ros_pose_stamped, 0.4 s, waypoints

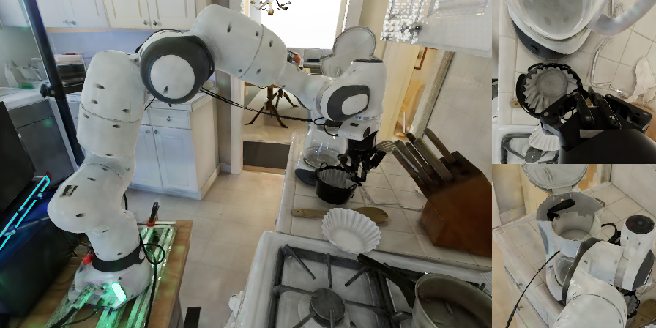R 693 170 94, 18 5 -98, 98 1 18, 23. Camera 330 -486 492, 1 88 -48, 100 -1 1
pose: {position: {x: 0.6931, y: 0.1704, z: 0.0936}, orientation: {x: 0.700, y: 0.708, z: 0.083, w: 0.045}}
gripper: {position: 0.0227}

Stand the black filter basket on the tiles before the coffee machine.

pose: {position: {x: 0.6956, y: 0.1711, z: 0.0788}, orientation: {x: 0.699, y: 0.708, z: 0.088, w: 0.048}}
gripper: {position: 0.0002}
